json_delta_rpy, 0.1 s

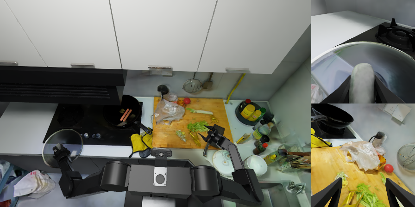R 397 -295 241, 67 69 -26, 73 -55 40, 63. L 298 759 40, 75 61 -25, 64 -77 6, 32. Camera -183 26 1368, 57 1 -82, 4 -100 2

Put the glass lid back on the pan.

{"right": {"grip": 0.64}, "left": {"position": {"x": -0.3, "y": -0.5, "z": -0.3}, "rotation": {"roll": 0.0, "pitch": -0.2, "yaw": 0.0}, "grip": 0.00}}
